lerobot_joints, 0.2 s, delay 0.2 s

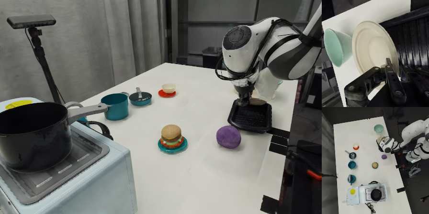R joints -11 5 -11 -147 -73 141 48, 387 -269 94, -6 -65 -76, 10 75 -65, 14. Camera 275 499 441, 49 -74 -46, -84 -54 -4
{"j1.pos": -11.3, "j2.pos": 5.3, "j3.pos": -11.2, "j4.pos": -146.8, "j5.pos": -72.9, "j6.pos": 141.0, "j7.pos": 48.4, "grip.pos": 16}

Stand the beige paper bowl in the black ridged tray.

{"j1.pos": -11.4, "j2.pos": 4.1, "j3.pos": -11.3, "j4.pos": -147.7, "j5.pos": -72.1, "j6.pos": 141.0, "j7.pos": 46.5, "grip.pos": 15}
